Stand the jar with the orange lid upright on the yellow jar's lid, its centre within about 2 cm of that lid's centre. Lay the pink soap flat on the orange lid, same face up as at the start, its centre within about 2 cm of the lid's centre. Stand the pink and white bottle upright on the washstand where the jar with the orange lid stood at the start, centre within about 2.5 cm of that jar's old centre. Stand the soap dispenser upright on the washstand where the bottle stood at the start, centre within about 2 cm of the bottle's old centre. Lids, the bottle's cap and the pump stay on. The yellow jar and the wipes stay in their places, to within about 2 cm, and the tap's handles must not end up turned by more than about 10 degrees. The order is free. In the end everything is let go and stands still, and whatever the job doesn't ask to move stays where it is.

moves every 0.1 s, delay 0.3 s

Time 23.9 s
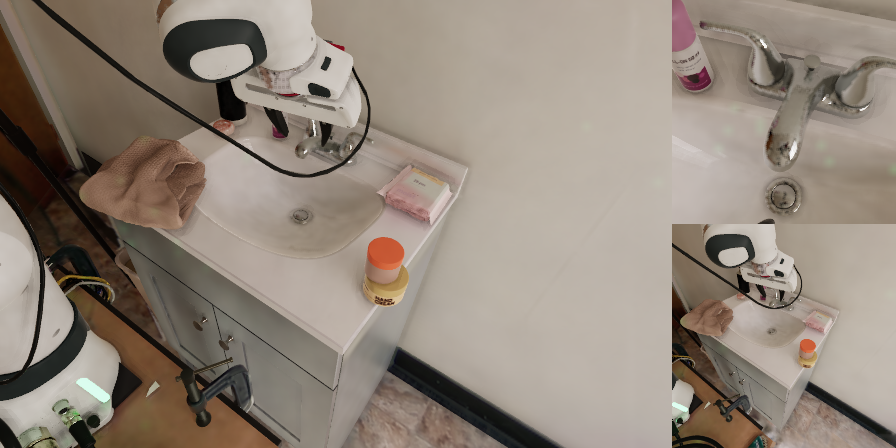C544 R491601410513589545595503468066e415483316

R486502535500503498500
R486501539500503498500
R489501532500502498500
R489501534500502498494
R490501535500502498494
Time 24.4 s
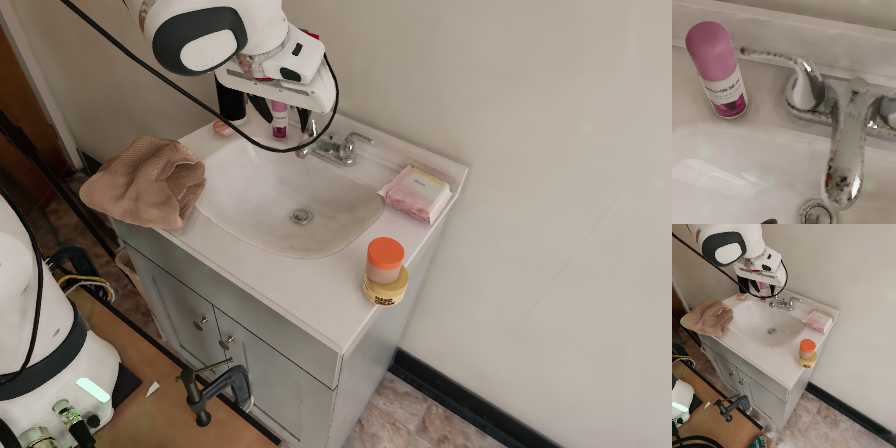C544 R482601422515589544594502465066e416483321

R488500539500503498500
R490500534501502498500
R492501531
R495501527
R496500524
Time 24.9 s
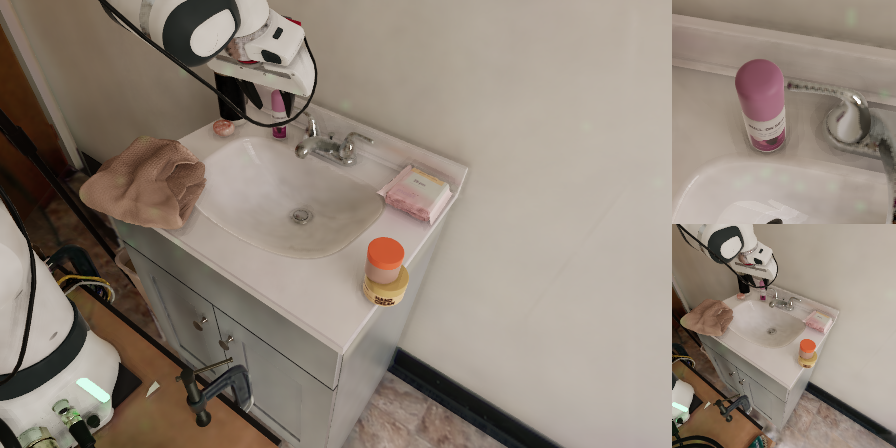C544 R474602437516589543593501463060e418484328

R496499522
R497499519
R498499516
R499499513
R499499512
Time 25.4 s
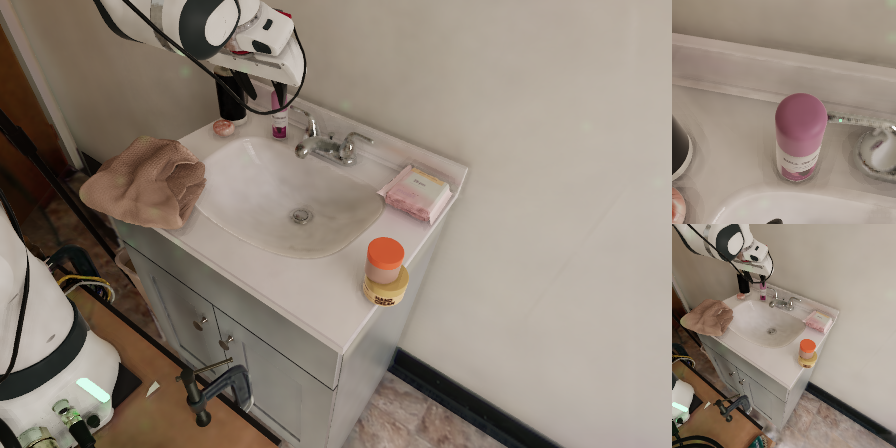C544 R471602444517589543593501462060e421485331

R499499511
R498499511
R499499508
R500499506
R501499503
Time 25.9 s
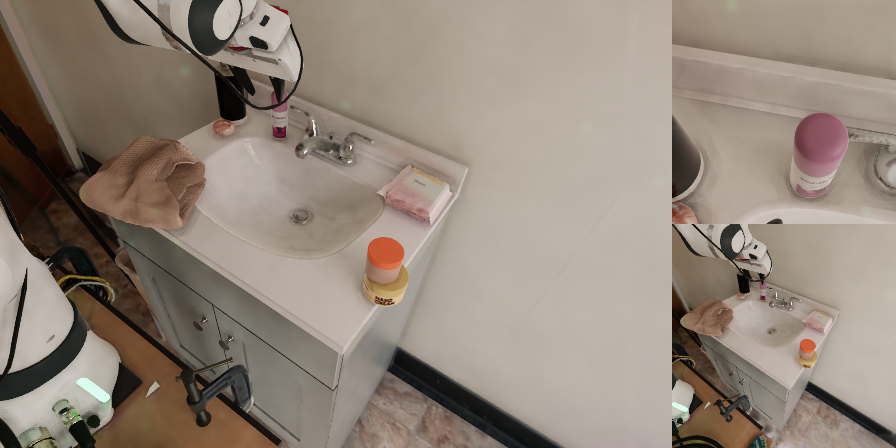C544 R470602448517589543592501462060e423485333

R501499502
hold
hold
hold
hold
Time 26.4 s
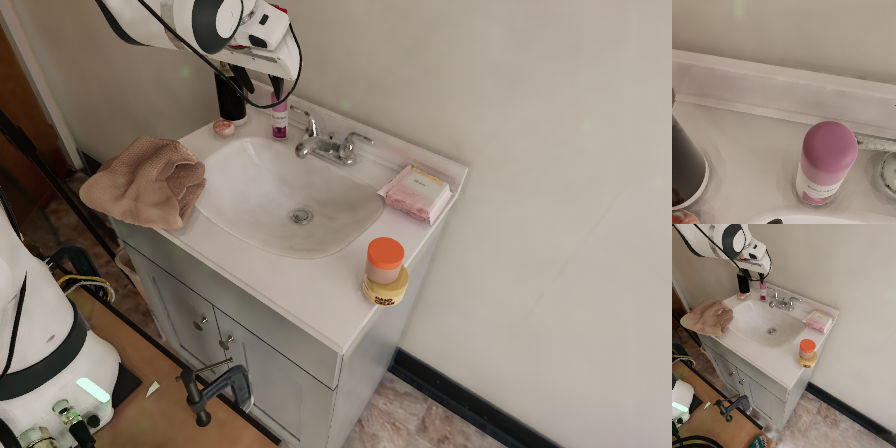C544 R470602449517588543593501462060e424486334

hold
hold
hold
hold
R503505508
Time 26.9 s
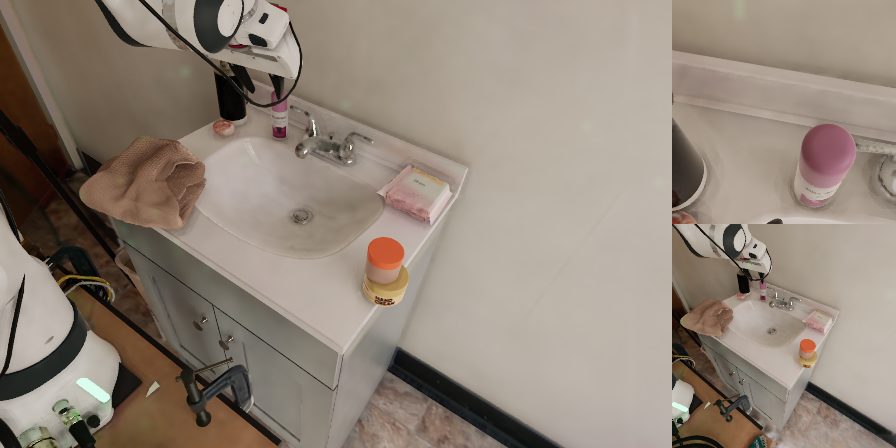C544 R470602449517588543593500462060e425486335

R506511516
R509516523
R511520525
R510517520
R508516519
R505512518
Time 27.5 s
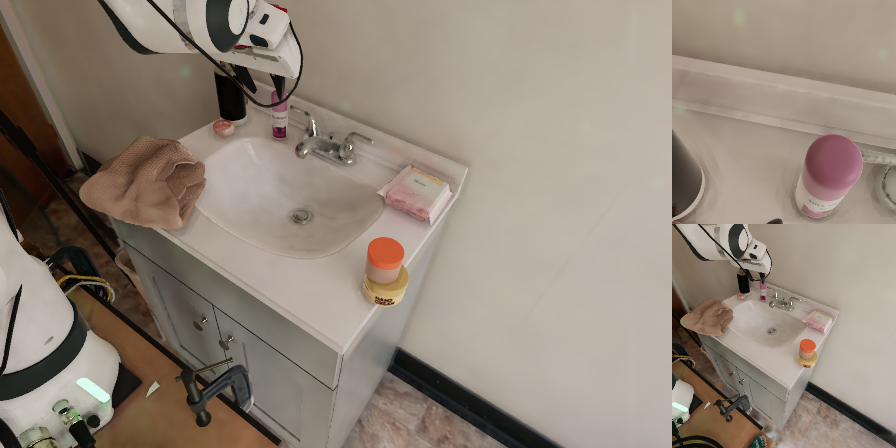C544 R471604453518588543593499462060e429487337

R502509515
R501507514
R501506512
R501506511
R500505508
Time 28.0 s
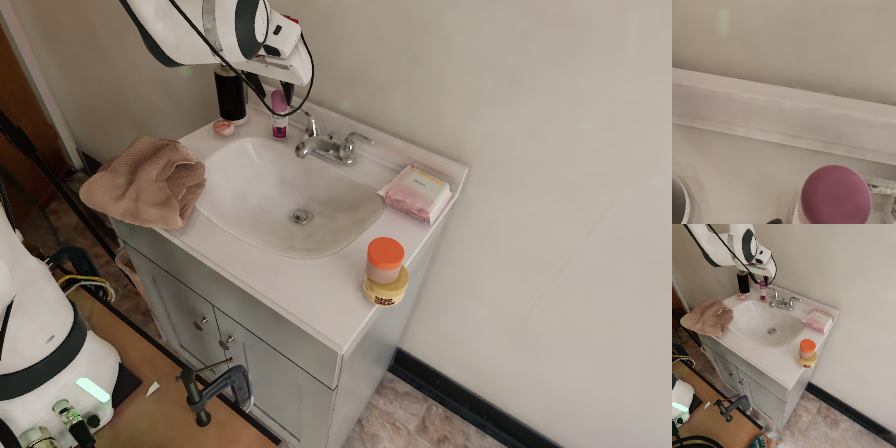C544 R474609459517589543592500462060e436491343

R500505508
R500506508
R500504507
R500503507
R499503506
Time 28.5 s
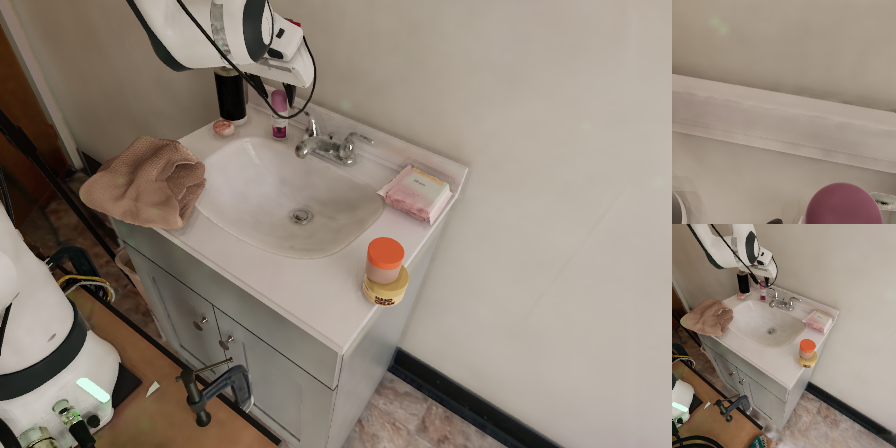C544 R475611461517589543592500462060e438493346

R499501505
R499501504
R498500503
R498500502
R498500502
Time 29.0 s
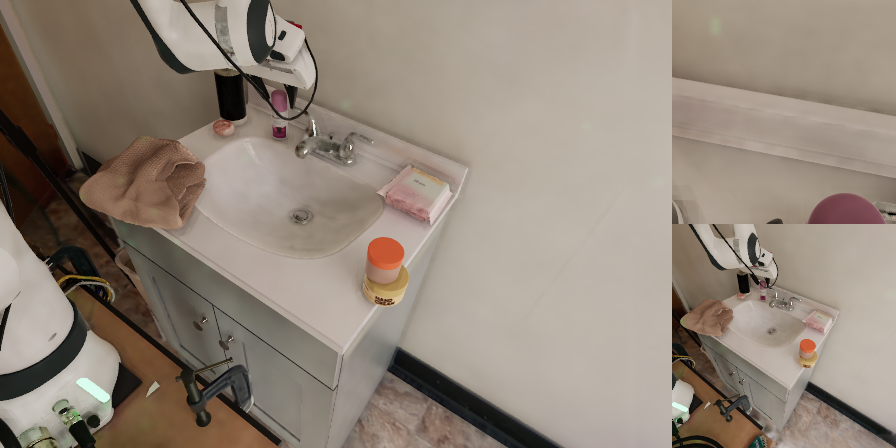C544 R476613462517589543592501462060e439494347

R498500502
R498500502
R498500501
hold
hold
hold
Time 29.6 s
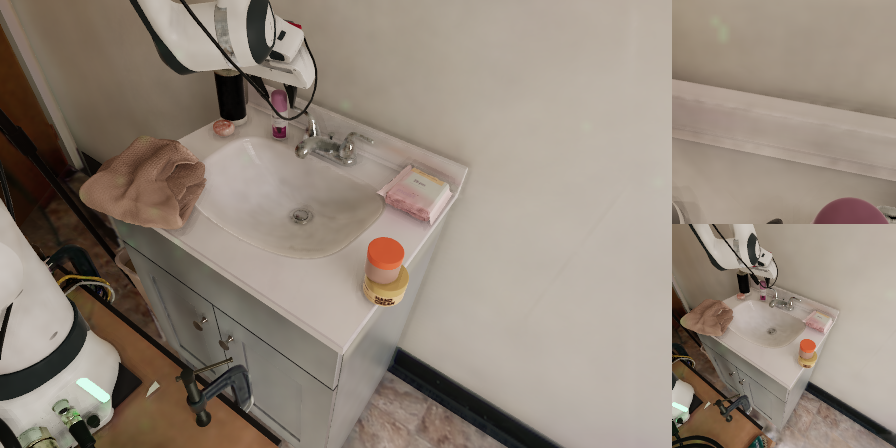C544 R475613463517588543593500462060e439494347

hold
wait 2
R500500499500500500465
R500500499500500500465
R500500499500500500478
R500500499500500500490
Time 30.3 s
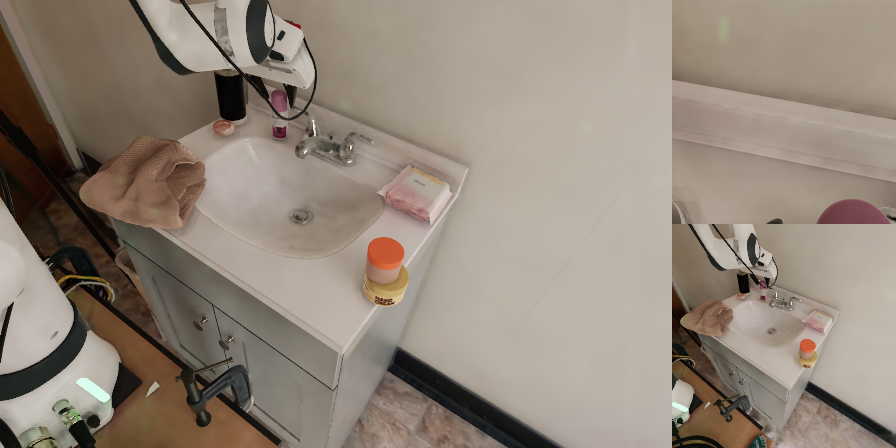C544 R475613463517588544593500462041e439494348

R500500499500500500490
R500500499500500500490
R498496499
R496493498
R494484498
R493475497
R493461496
R494451493
R496440489497500499490
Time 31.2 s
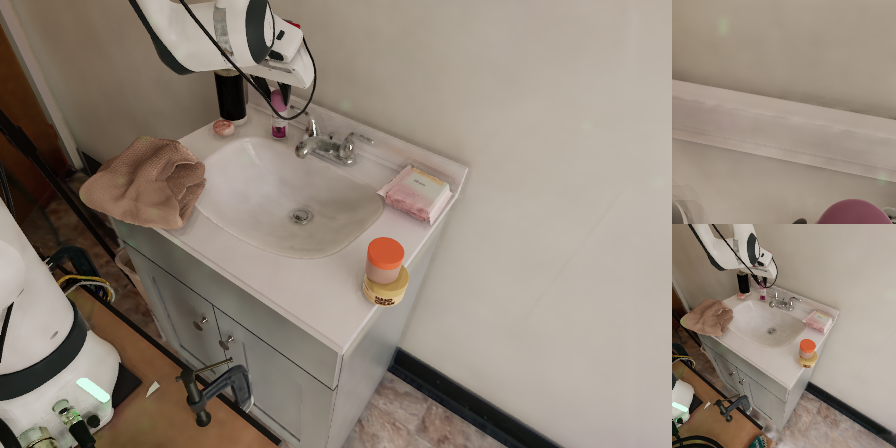C544 R474612464517588544593501462036e437493346

R496433486497499498490
R496447486497499498490
R497465488497499498490
R497483489497499499490
R497495491497499501490
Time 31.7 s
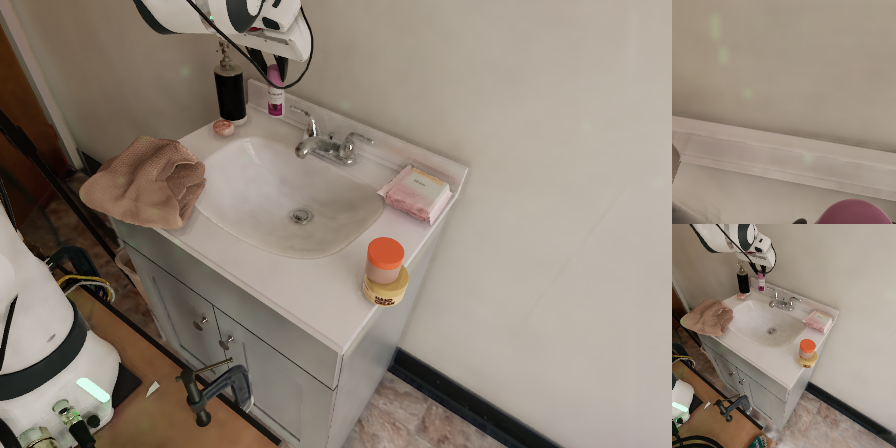C544 R473594464517587545592502461036e432489341

R497499491497499501490
R497498492497498501490
R497497493
R497496495
R499495496
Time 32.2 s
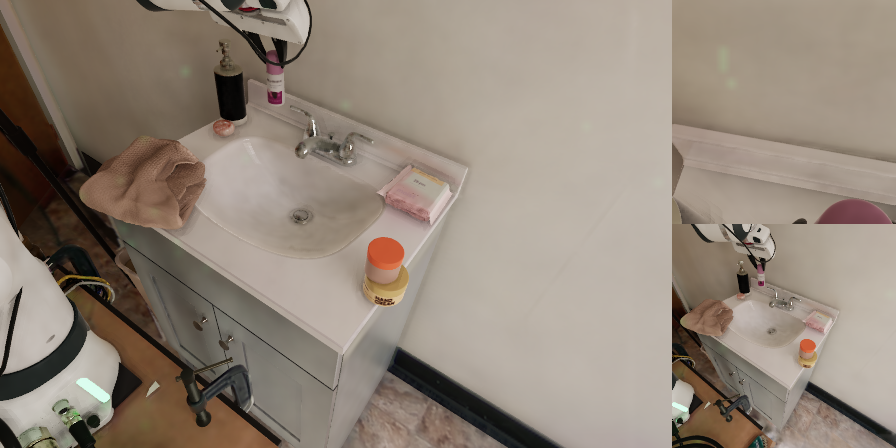C544 R473591463518588544592500461036e428487338

R499496497
R500497497
R500499498
hold
hold
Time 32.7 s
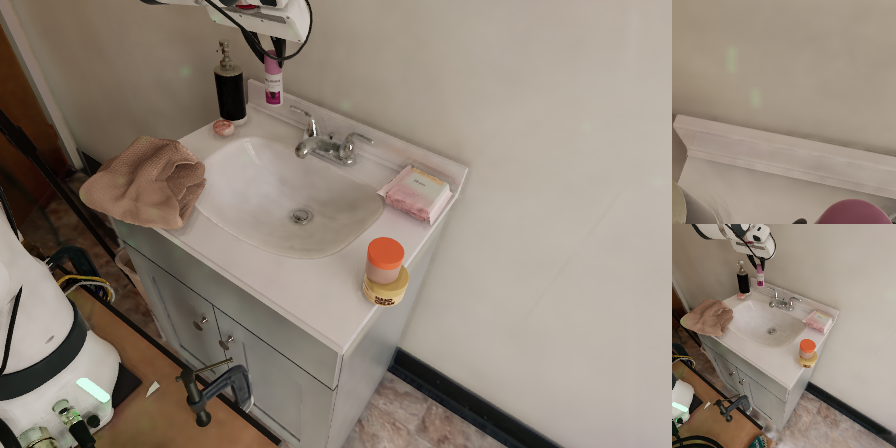C544 R472590462517589543593500463036e427487337

hold
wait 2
R507495489
R513489477
R513489476
R518487470
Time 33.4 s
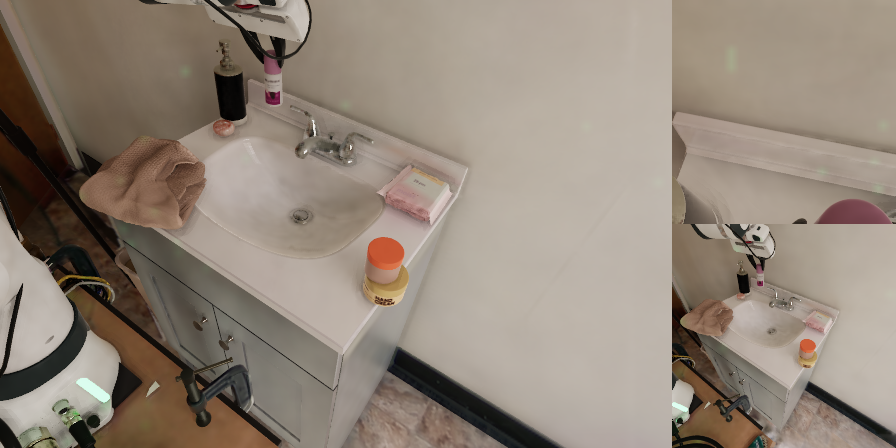C544 R473590461517589543593501463036e425486335

R521487466
R526486462500499499490
R532487461500497499490
R535489462500495499490
R535491464500494499490
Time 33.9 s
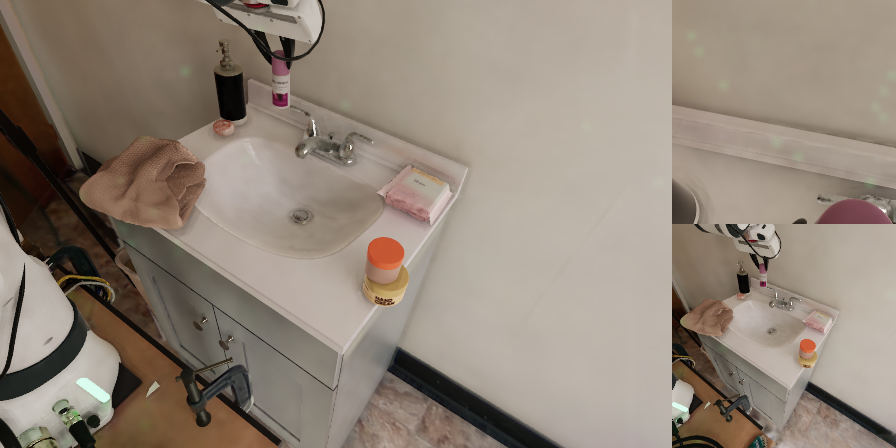C544 R480586452516588544593501463036e422485331

R526494474499495499490
R526497477499495500490
R527498478500494500490
R533499476500492500490
R528499480500494500490
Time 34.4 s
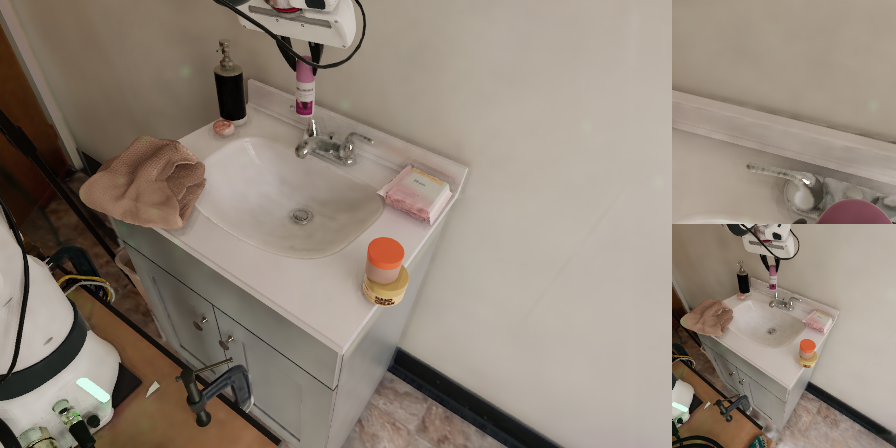C544 R493583439515588544595500469036e419484326

R530501482500494500490
R532503485500493501490
R538505484500491501490
R534505490500493501490
R538512493500494501490
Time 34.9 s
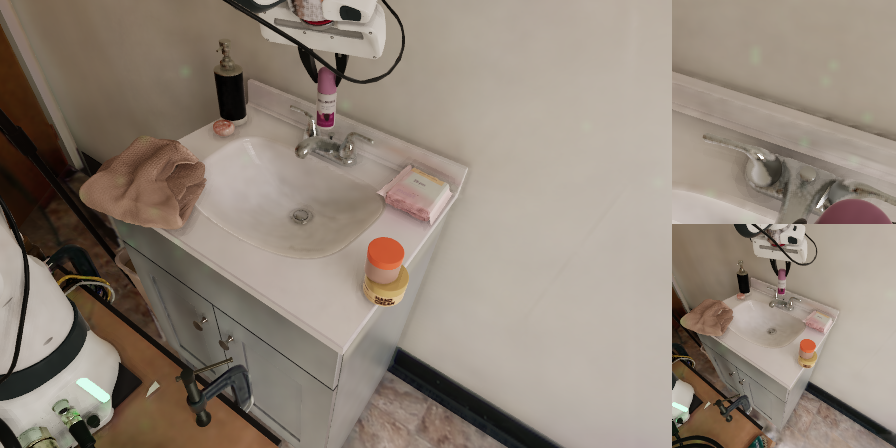C544 R503584429512588546597499477036e421483325

R541519496500493501490
R545526497499492502490
R541524499499494502490
R541530503499495502490
R540535506500496502490
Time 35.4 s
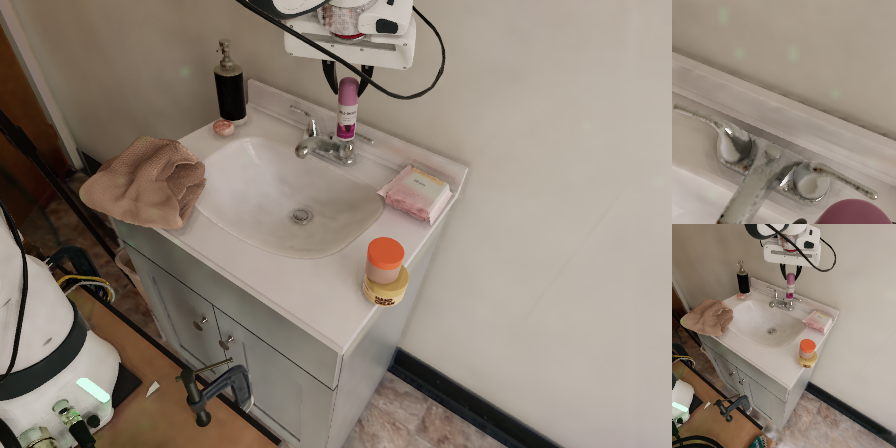C544 R514586422508588547599499486036e425484325

R540540507500495501490
R535535507500496501490
R535537511
R533536515
R531536517
